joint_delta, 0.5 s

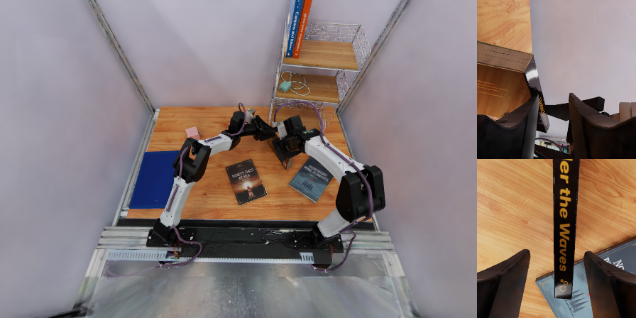R joints 19 95 72 -41 1 -8, 357 -196 111, 44 13 -89, 44 -89 9, 56. L joints -31 140 101 26 40 -81, 462 -139 146, 30 -94 -15, 3 -15 99, 27. Camera -114 11 864, 51 2 -86, 2 -100 -1

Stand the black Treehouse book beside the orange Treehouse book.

R491517496538491489458 L500508492484494506501
